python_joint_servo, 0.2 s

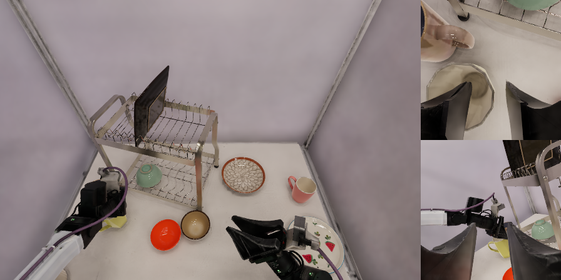R joints 43 22 15 40 -5 30, 159 -115 353, 56 64 53, 83 -41 -38, 34. L joints -6 67 41 -12 -7 -3, 327 298 133, 77 6 -64, 4 -100 -4, 38. Camera -51 -56 877, 69 1 -72, 1 -100 0
right.servo_j([0.749, 0.387, 0.253, 0.696, -0.092, 0.526])
right.gripper.move(0.034)
left.servo_j([-0.101, 1.166, 0.720, -0.216, -0.121, -0.045])
left.gripper.move(0.038)

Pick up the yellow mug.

left.servo_j([-0.114, 1.178, 0.631, -0.098, -0.123, -0.044])
